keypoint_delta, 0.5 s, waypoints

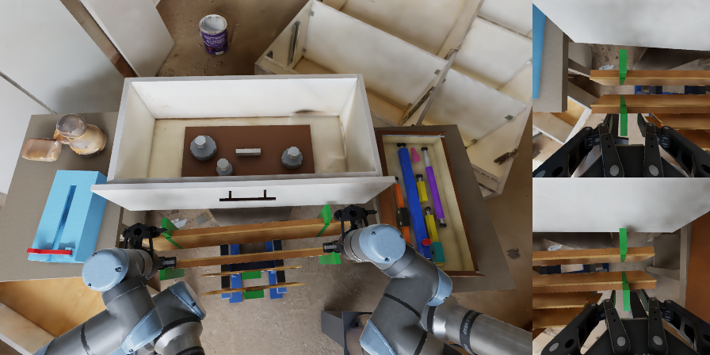R 243 847 109, -1 99 10, 100 0 8, 52. L -292 849 60, -1 99 10, 100 0 9, 52. Camera 1476, 2 93 37, 100 -2 0

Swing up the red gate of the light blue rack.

R499488499504501500495501499 L365421567523491504552505430
